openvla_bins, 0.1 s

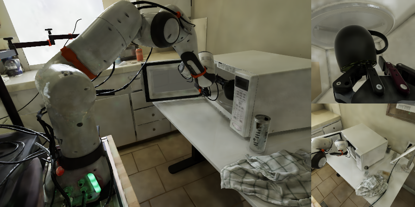R 443 -132 1037, 88 20 43, -27 -54 80, 26. Camera 516, -9 -90 -42

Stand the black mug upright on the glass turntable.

118 128 125 128 131 130 77
